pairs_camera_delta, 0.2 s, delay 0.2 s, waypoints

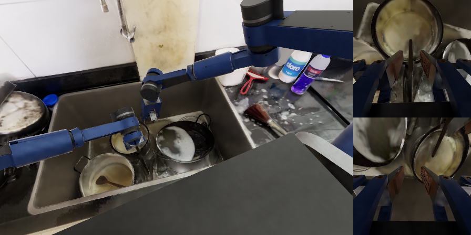R -145 21 888, -20 53 83, -90 24 -37, 32. L -208 133 851, -21 22 95, 86 -42 28, 33. Base. Head -21 55. Camera 598, -1 -58 -81

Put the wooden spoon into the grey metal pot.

R: position x=-3 y=+7 z=+11 rotation rx=-0.1 ry=-0.2 rz=-0.1 grip=+1 | L: position x=-3 y=+3 z=+11 rotation rx=-0.2 ry=+0.1 rz=+0.4 grip=+2 | base forward=+0 left=+0 turn_left=+0.0 | head pan=+0.2 tilt=-0.1
